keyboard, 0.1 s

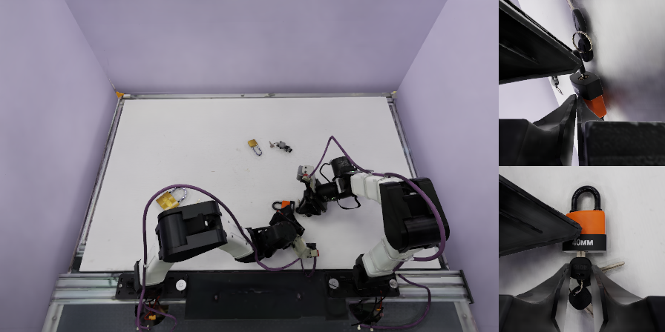R 153 922 393, -81 58 1, 19 25 95, 23. L 114 920 383, 59 47 66, -32 88 -34, 0. Camera 953, -1 86 51, 100 2 0

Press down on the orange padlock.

R> w1 k2 j1 x23 L> a1
